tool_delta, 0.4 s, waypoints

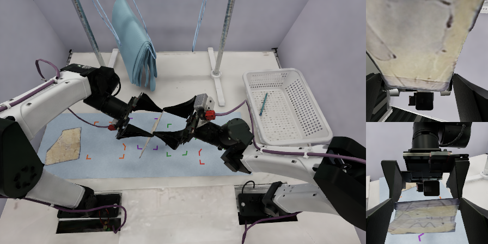R -46 451 227, -93 -23 29, 28 8 96, 80. L -78 477 234, 82 49 -28, 27 9 96, 84. Camera 692, 2 90 44, 100 -3 0

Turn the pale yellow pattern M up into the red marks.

R500500500500500500457 L500500500500500500460
